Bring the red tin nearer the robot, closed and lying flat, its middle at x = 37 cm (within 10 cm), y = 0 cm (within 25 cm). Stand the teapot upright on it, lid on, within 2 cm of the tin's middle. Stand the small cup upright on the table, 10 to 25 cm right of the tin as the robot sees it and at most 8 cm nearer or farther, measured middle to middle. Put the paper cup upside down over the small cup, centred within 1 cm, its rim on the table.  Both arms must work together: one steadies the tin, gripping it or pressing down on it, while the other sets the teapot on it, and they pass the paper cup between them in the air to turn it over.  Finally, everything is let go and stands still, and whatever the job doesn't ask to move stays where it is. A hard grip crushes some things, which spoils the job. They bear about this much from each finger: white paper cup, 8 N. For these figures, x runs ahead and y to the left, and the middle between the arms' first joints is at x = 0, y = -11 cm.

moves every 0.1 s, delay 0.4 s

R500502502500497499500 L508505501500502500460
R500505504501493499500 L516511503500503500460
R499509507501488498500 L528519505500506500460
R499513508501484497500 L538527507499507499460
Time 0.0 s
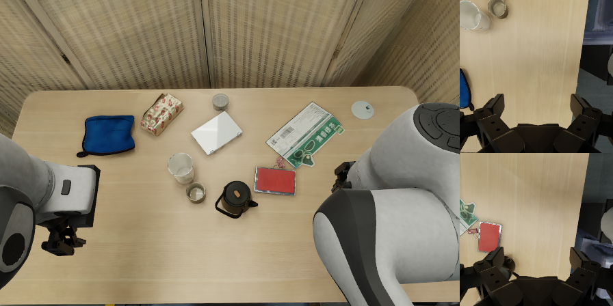C565 R553647284500600498507498400085e559561166 L428644281499600502505502400085e434561161

R500516508501483496500 L541531507499507499469
R500519508501482496500 L542534507498507499478
R500520509501482496500 L542534507499507499487
R501520509501481496500 L543534507499507499495
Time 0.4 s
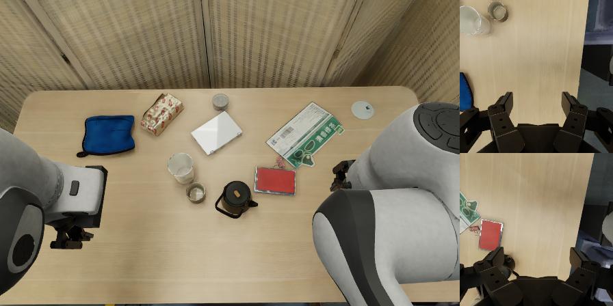C565 R553646285501600500513500401085e559561167 L431646282498600503501503400059e434561162

R501520509502481496500 L544534507499507499500
R501520509502481496500 L545535507498506499500
R501520508502481496500 L545535507498506499500
R500520508502481497500 L545535508498506499500
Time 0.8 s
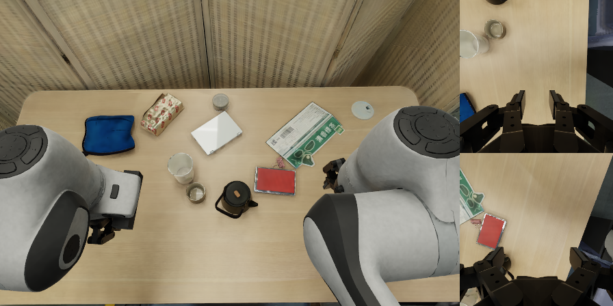C565 R552650288504600502529501404085e560560169 L443653284499600502492502400032e433558168

R500519508502481497500 L545535508498507499500
R500519508502481497500 L545534509498507499500
R501519509502480497500 L546533510498506499500
R500520509503480497500 L547533510498506499500
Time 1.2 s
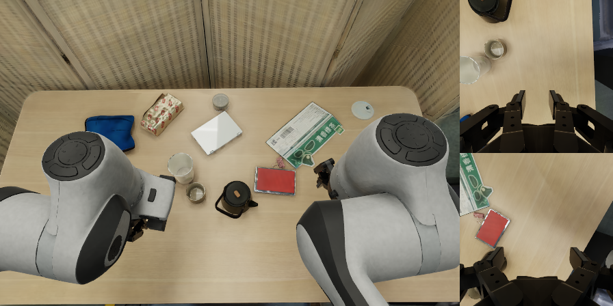C565 R552653290507600506545503411085e561559171 L455662287499600502483502401032e433556176

R500520508503481497500 L548533511498506499500
R500520508503481498500 L548533510497506499500
R500520507502481498500 L548534511497507499500
R500520508502480498500 L547534511498507500500
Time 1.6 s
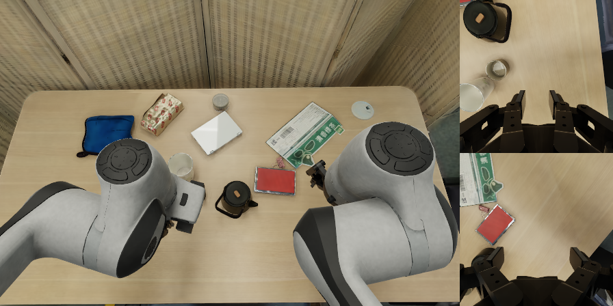C565 R551657293507599511560504420085e563558174 L466670289499600502475502403032e435554186

R499521509503480498500 L547535511498507500500
R499521509503479498500 L546535511498507500500
R499520508503481498500 L541532511498506500500
R498522509503479499500 L536529510498505500500
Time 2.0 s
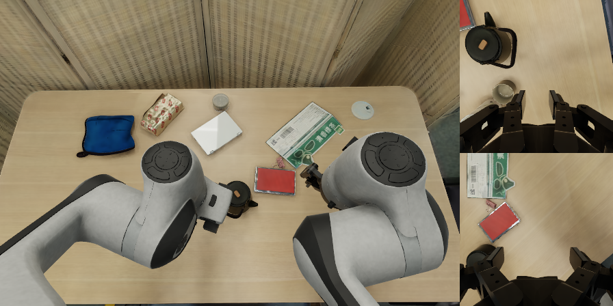C565 R551661296507599516573506432085e564558176 L479678291500600502467502406032e438553198

R498523510504476499500 L531525509499504500500
R498525511505474499500 L522518507
R498527512505473499500 L514513505
R497527512505472499500 L508508504
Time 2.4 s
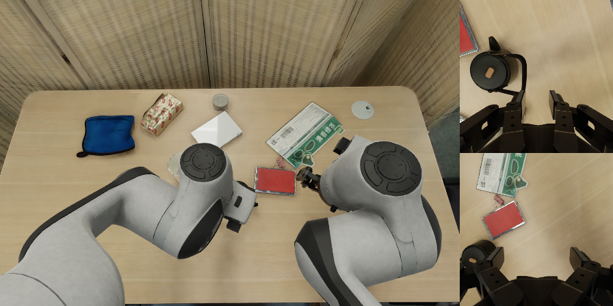C565 R551664299505598521585507447085e565557180 L490686293501600500460501408032e442554210

R497527512504472499500 L505506503
R497527512504472500500 L504505502
R497527513504472500500 L503505501
R496527513505473501500 L503505501
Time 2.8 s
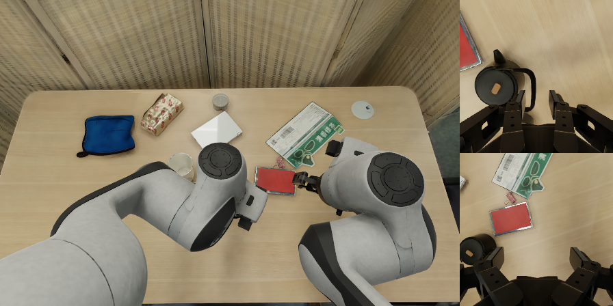C565 R550669303499596527595510470085e568555185 L496690295501600500457500410032e444556217

R496527513505473502500 L503504500
R496527513504473502500 L503502500
R497526514504473502500
R497524516504473502500
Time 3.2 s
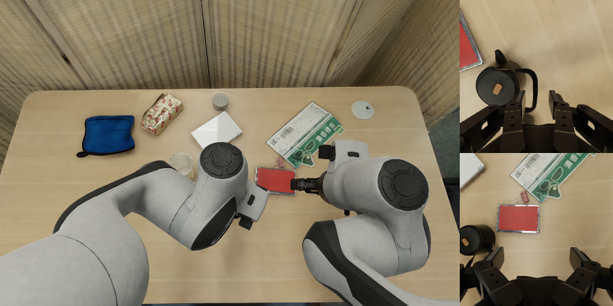C565 R549676308489594531599511501085e572555195 L496691296501600500457500410032e444556219

R498522518505474502500
R498521518505474502500
R498521518505473502500
R496520517504473504500
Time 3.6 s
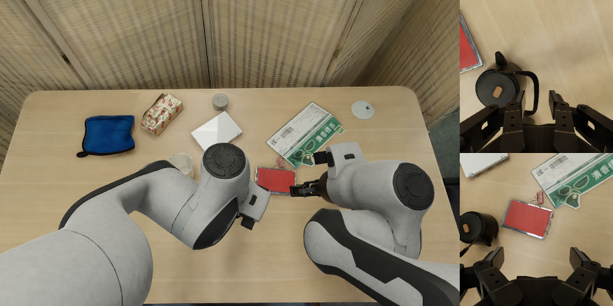C565 R548683311476592531595515528085e579556206 L497692296501600500457500410032e444557220

R493518516504473506500
R491518515503473508500
R490518514502472509500
R490519514501471509500
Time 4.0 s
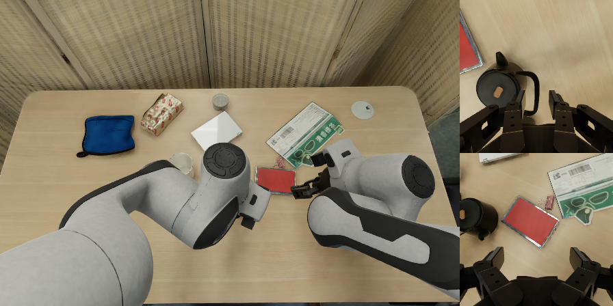C565 R549689315469591528586514549085e586559215 L497691296501600500457500410032e445557220

R490519514501471509500
R490520515501471510500e551546525
R490520515501472510500e548549525
R491520516500473510500
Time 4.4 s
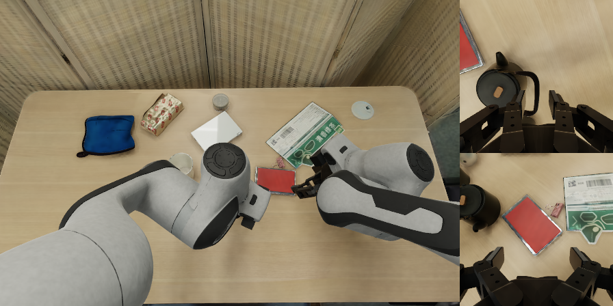C565 R548694319460589522570515570085e595565223 L497691296501600500457500410032e445557220

R492519515500475510500
R492517513500479508500
R493515512500482507500
R494514509499484506500
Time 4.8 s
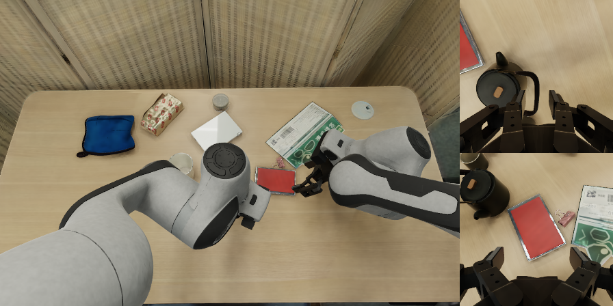C565 R547699323451587510548518586085e605574230 L497691296501600500457500410032e445557220

R495513508499485505500
R496512508499486504500
R497510506499490503500
R497510506499490503500
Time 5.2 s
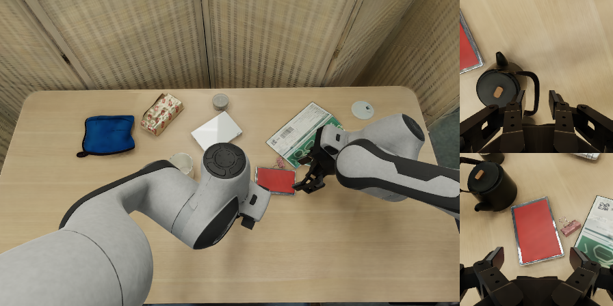C565 R546703326445583499530520593085e612583236 L497691296501600500457500410032e445557220

R498511505499490503500
R499510504499491503500 L498501499
R499508503500494502500 L498501499
R499507502500496502500
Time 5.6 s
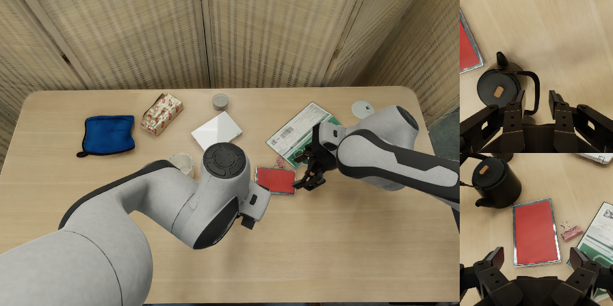C565 R545705328442581493519522596085e614588240 L497691296501600500457500410032e444557220

R499506500500496501500
R499505499499496501500
R499505499499497500500
R499504500
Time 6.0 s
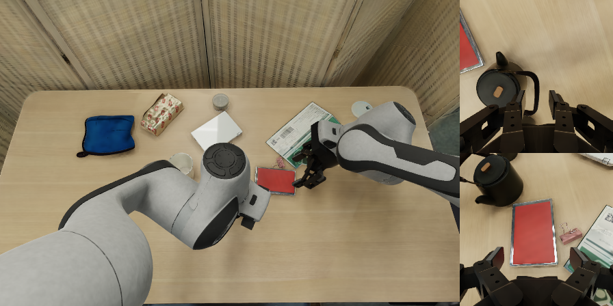C565 R545706329442580490514522597085e615591242 L497691296501600500457500410032e444557220

R499503501e504507501
Re504506500
hold
hold
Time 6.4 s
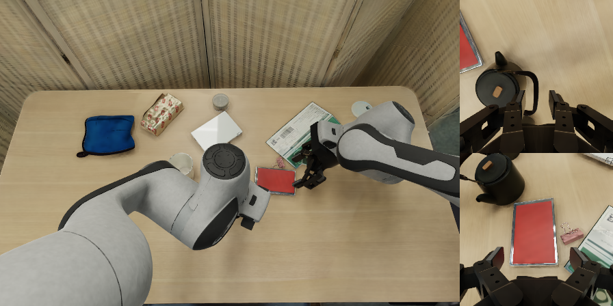C565 R545707329442580488511523597085e615592242 L497691296501600500457500410032e444556219

hold
R500498499
R500498499
R500498499
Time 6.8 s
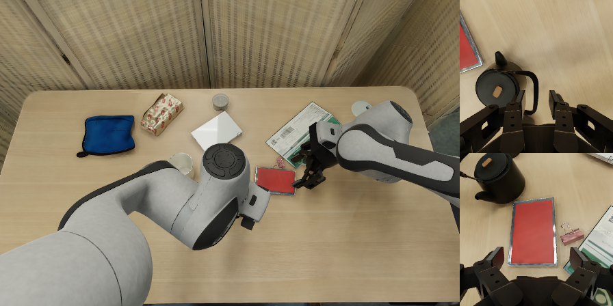C565 R544708329441580487510522597085e616594243 L497691296501600500457500410032e444556219

R500498499
R500498499
R500498499
R500499498
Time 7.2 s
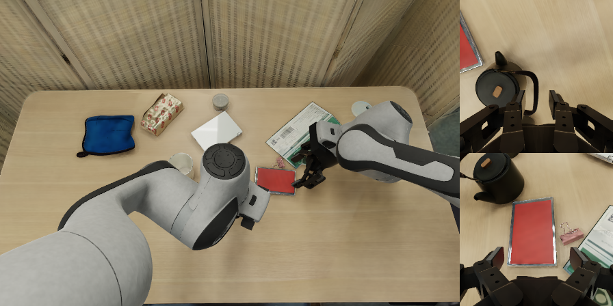C565 R544708329441580487510523597085e616594243 L497691296501600500457500410032e444556219

R501499498
R501500498
R501500498
R500500498
hold
R499500498
hold
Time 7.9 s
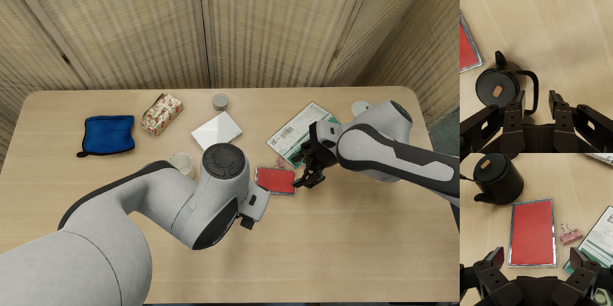C565 R544707329441580487511523597085e616594243 L497691296501600500457500410032e444556219

hold
hold
hold
hold
hold
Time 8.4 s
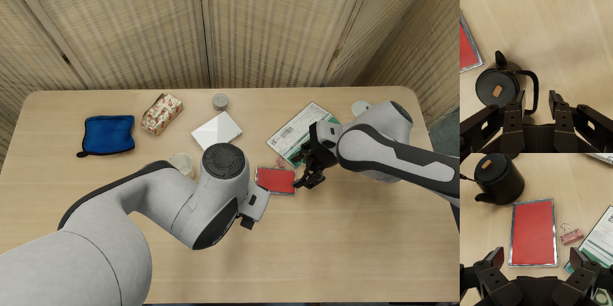C565 R544707329441580487511523597085e616594243 L497691296501600500457500410032e444556219

R500505500 L502506502500502500500
R500511498 L503513505500503500500
R499517498 L503521505
R500523499 L503529505
R499524502 L503530503
R497523505 L503529501
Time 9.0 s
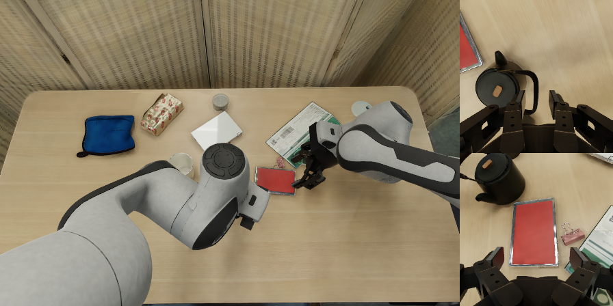C565 R544708328441580487510523597085e616594243 L496692296500600500457500410032e444557220

R495517502 L503521501
R494512499 L504513502
R494508496 L505507503
R495506493 L505505503
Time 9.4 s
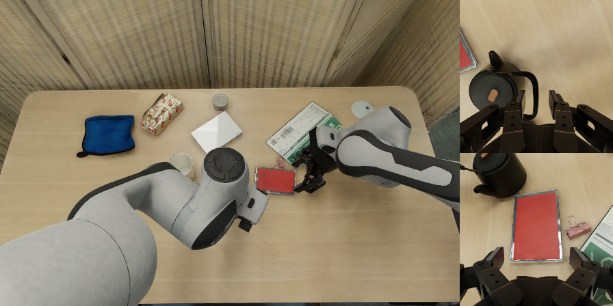C565 R545712326442581486511524596085e617595243 L496698296500600499454499411032e445558224

R496504491502502501500e505501493 L505504503
R496503489501504501500e505499490 L505504503
R496504489503506500500 L504504502
R496504490504507500500 L504504501
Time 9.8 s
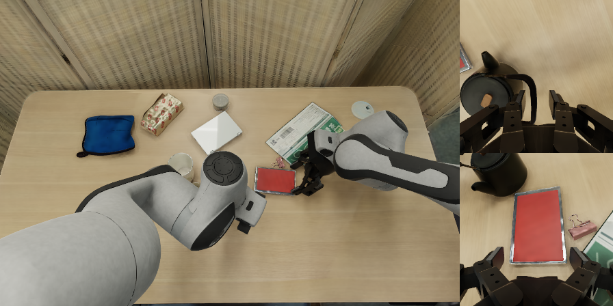C565 R544714325442580487511524596085e617596243 L496700295500600499453499412032e446559226

R496505492506507499500 L503503501
R497505492506506498500 L502501501
R498505493507505497500 L502500501
R499505493507504496500 L502499501
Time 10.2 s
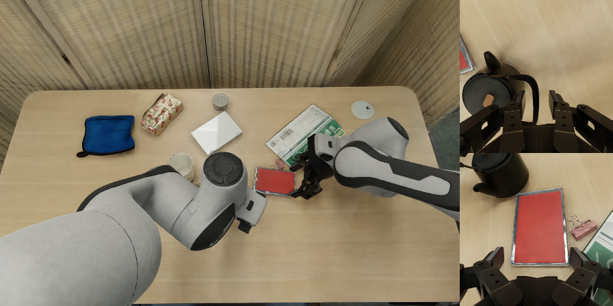C565 R543714323441580490514522597085e618596241 L496701296500600500454500411032e446559227

R501506495508504496500 L502499501
R503508496509505495500
R504509496509504495500
R505509496509504495500
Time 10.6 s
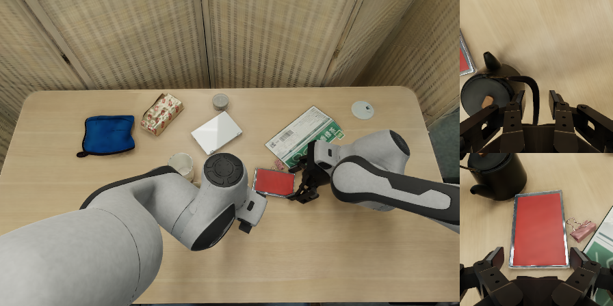C565 R542714322440580499518515597085e620596239 L496702296501600500455500411032e446560228

R505508496506503496500
R505506497503502496500
R506505498501501497500
R506505500500501497500
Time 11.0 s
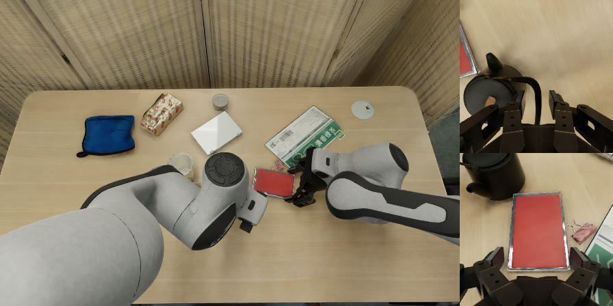C565 R541716322442581510522504597085e620594238 L497701296501600500455500411032e446560228

R506505500500501497500
R506505500500501497500
R505504501
R503503501
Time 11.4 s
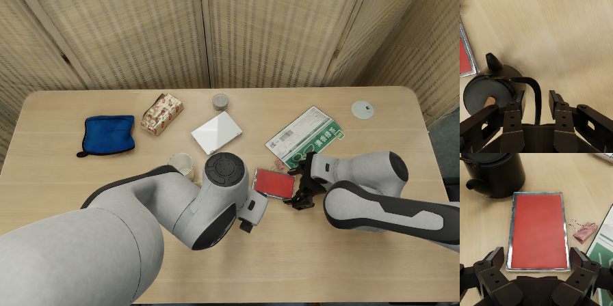C565 R541716321442581513523501597085e619594237 L497701296501600500455500411032e446560228

R500501501
R499501501
hold
hold
